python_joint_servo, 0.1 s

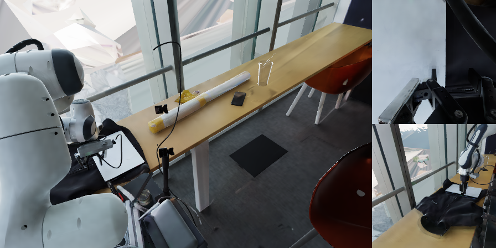R joints -17 38 5 -119 15 152 -28, 539 -93 46, -6 19 -98, -1 98 19, 55. Camera -299 -121 863, 65 -39 -66, -57 -82 -7
arm.servo_j([-0.303, 0.666, 0.091, -2.071, 0.255, 2.652, -0.481])
arm.gripper.move(0.055)

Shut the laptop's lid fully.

arm.servo_j([-0.304, 0.722, 0.091, -1.990, 0.255, 2.682, -0.483])
